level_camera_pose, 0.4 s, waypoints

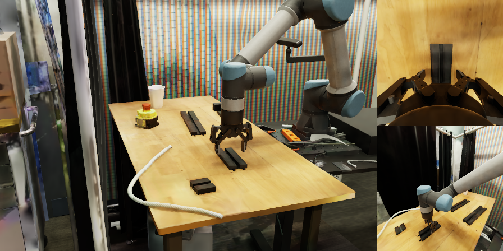R 145 493 1144, 0 100 0, 97 0 24, 85. Camera 530, 0 33 94, 100 0 0
R536623536500600500597500524085

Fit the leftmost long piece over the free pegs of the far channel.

R536625536500600500597500524085
